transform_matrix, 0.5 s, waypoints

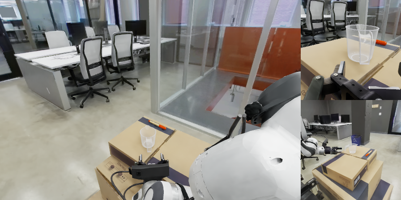R 623 131 47, 66 -75 -4, -75 -66 1, 84. Camera 291 544 613, 55 -69 -47, -79 -62 -2
matrix: 0.039 -0.754 0.656 0.623 -0.023 -0.657 -0.754 0.131 0.999 0.014 -0.043 0.047; gripper: 0.084

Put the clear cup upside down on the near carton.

matrix: 0.005 -0.751 0.661 0.628 -0.001 -0.661 -0.751 0.137 1.000 0.003 -0.004 0.058
